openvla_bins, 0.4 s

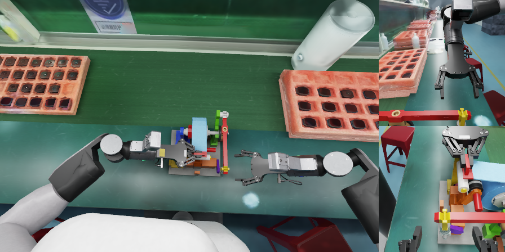R 160 134 642, -83 14 54, 4 -95 32, 69. L 29 91 646, 97 10 24, -2 95 -32, 7. Camera 841, 0 -33 -94

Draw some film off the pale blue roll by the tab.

128 128 128 128 128 128 255 127 140 124 128 128 128 0
